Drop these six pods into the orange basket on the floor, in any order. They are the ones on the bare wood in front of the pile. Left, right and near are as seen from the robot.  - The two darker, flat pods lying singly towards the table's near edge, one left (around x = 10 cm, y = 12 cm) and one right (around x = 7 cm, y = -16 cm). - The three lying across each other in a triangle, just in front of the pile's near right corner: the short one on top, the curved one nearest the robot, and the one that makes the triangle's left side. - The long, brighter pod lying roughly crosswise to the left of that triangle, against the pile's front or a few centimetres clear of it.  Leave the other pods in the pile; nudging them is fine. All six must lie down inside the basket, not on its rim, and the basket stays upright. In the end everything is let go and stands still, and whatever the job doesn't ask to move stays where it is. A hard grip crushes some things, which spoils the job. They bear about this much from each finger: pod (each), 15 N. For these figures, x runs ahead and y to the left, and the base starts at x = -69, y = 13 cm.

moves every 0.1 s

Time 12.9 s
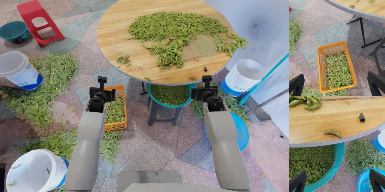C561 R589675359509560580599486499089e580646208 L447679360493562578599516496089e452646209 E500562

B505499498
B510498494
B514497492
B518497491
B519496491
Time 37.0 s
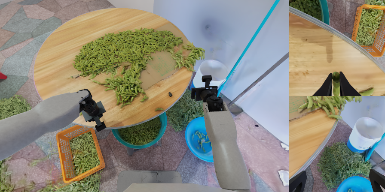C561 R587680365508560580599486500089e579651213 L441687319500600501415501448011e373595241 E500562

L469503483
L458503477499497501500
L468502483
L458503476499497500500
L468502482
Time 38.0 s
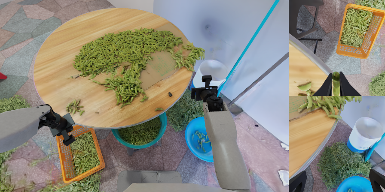C561 R587680365508560580599486500089e579651213 L405687301503600502421504439011e360571223 E500562

L420503461497494503500
L424502463498495502500
L433502466499496502500
L438502467499497502500
L456502476
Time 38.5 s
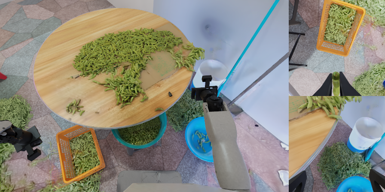C561 R587680365508560580599486500089e579651213 L371688286501600501426501433011e356553214 E500562

L470501484
L488501492
L499501497
L501501498
L501502497
L501502497
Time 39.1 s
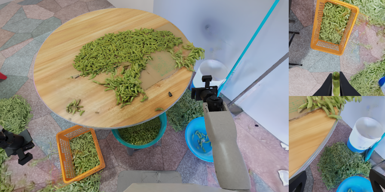C561 R587680365508560580599486500089e579651213 L365689282500600500426500432011e356551213 E500562

L501501498
hold
hold
hold
L500500500499500500518
L500499500499500500518
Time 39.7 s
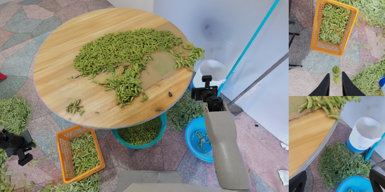C561 R587680365508560580599486500089e579651213 L366689282500600500426500433022e356551213 E500562

L509499506500498500511
L517498510500496500500
L537497520500492498500
L552495529500489497500
L563493535500486497500
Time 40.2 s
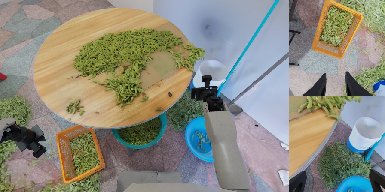C561 R587680365508560580599486500089e579651213 L379688289500600497436498423027e357557216 E500562

L567493537500484497500
L569493536499482496500
L569493537499481495500
L568492537500480495500
L567492536500480496500
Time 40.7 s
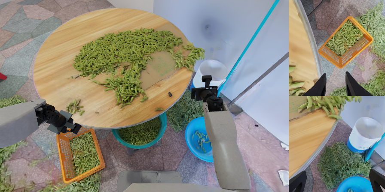C561 R587680365508560580599486500089e579651213 L411684306506600497467499406027e362575226 E500562

L568492535499479496500
L569492536500479495500e524549525
L568492535501480494500e527549524
L545498518500487496500
L547502513497487496500
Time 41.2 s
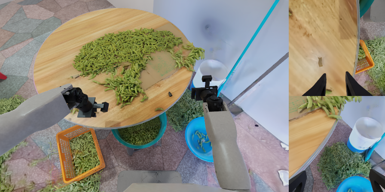C561 R587680365508560580599486500089e579651213 L440680321513599501498501400027e372595237 E500562

L553498522498482497500
L564493535500478496500
L576488540502479494500
L576490538501479494500e580583508
L551494525500487496500e568570497
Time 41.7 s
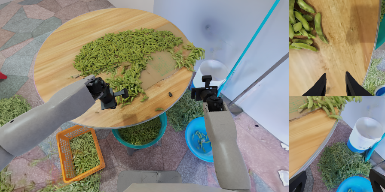C561 R587680365508560580599486500089e579651213 L464676335516598506525502403027e388612247 E500562

L558497527500484497500e612598482
L573502527498480496500e648604482
L590500534498478495500e672598491
L607495545498476494500e695589501
L614504550497477494500e701575508
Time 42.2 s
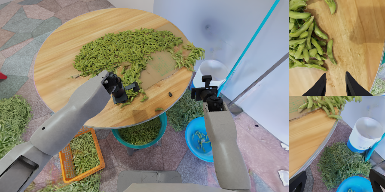C561 R587680365508560580599486500089e579651213 L477675343516598510532505405027e409630246 E500562

L619515554496478495500e705562514
L609526545495480495500e696553508
L600534536494482496500e686544502
L590540527493485496500e674537496
L579544520493487496500e660530492
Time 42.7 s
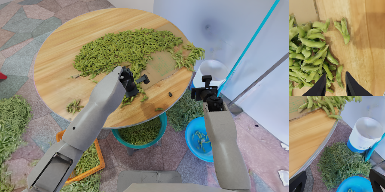C561 R587680365508560580599486500089e579651213 L490677353517597515541507409027e434640249 E500562

L570545512493489496500e644523490
L561544506493491497500e628517488
L552539501493493497500e607512489
L544533497493495497500e586507490
L536525494494497498500e565504492
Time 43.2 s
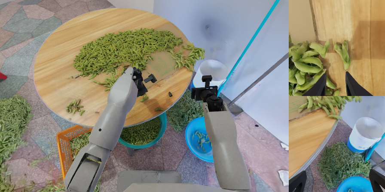C561 R587680365508560580599486500089e579651213 L500685357517598514548504412027e458645247 E500562

L527517493495498498500e544502494
L519509494497500498500e523500497
L508503497
L496501501
L496500501
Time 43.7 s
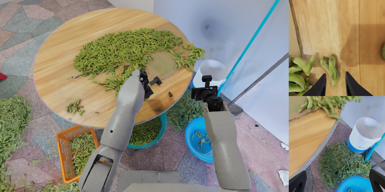C561 R587680365508560580599486500089e579651213 L507689355519598510548500413027e469646245 E500562

hold
hold
hold
L499506500
L499511500
L499512500
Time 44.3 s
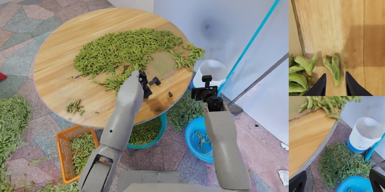C561 R587680365508560580599486500089e579651213 L505691356518598511548501412027e469646245 E500562

L501511498
L502509498e513500496
L503508498e514500496
L505508498
L505509498
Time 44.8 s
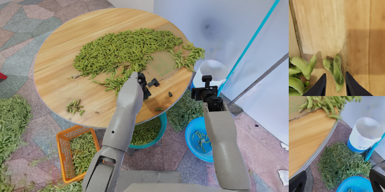C561 R587680365508560580599486500089e579651213 L505694356518598511549501413027e472646244 E500562

L502506499
L502503498
L502501499
L503501499
L503501499
L502501499
L502501499
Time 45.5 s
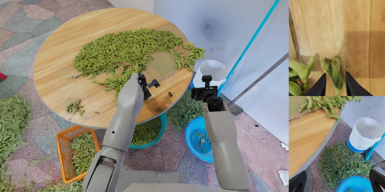C561 R587680365508560580599486500089e579651213 L505696356518598510549500413027e473646244 E500562

hold
hold
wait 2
L500500500500500501483
L500500500500500501483
L499499500500500501491
